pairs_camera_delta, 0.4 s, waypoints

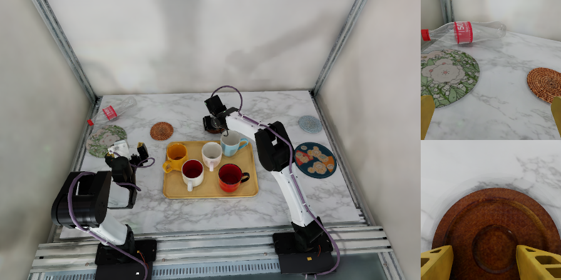R 14 -80 1125, -16 0 99, 97 -18 16, 51. L -331 32 942, -25 -65 71, 96 -28 8, 93. Camera 897, 1 -57 -82

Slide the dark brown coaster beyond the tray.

R: position x=-21 y=+28 z=+7 rotation rx=-0.1 ry=+1.7 rz=+0.0 grip=-1 | L: position x=+0 y=+0 z=+0
